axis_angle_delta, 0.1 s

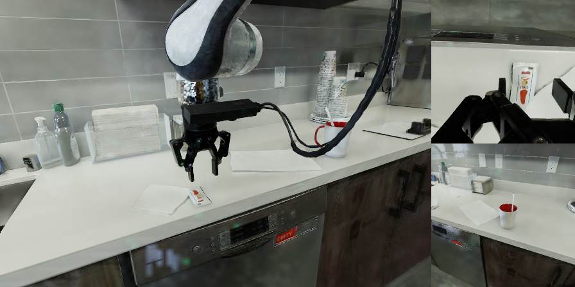R 507 241 81, -1 0 -100, -5 100 0, 57. Camera 42 398 314, 88 -36 -31, -40 -92 -5

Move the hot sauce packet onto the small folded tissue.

position: 0.9 0.4 -4.2; rotation: 0.02 -0.04 -1.00 1.9
